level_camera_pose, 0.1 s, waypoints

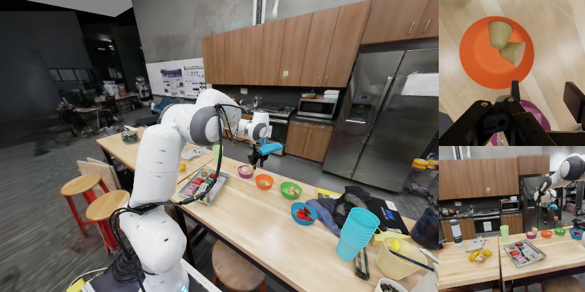R 211 536 774, 2 100 0, -91 2 -42, 49. Camera 701, -2 44 90, 100 5 0
R553634444502600500409502458049

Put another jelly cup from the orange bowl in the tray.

R559635448499600499415499448049
